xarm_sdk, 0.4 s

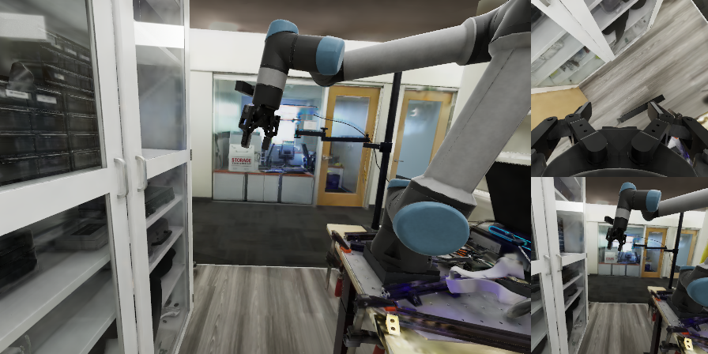R 437 -8 83, 19 -2 -98, -53 -85 -9, 85. Camera 381 585 121, 4 -98 -20, -100 -5 6
arm.set_servo_cartesian([436.8, -7.7, 82.5, -174.9, -9.5, -32.8])
arm.set_gripper_position(850)

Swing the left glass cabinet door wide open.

arm.set_servo_cartesian([560.1, -10.3, 57.6, -171.9, -22.4, -22.7])
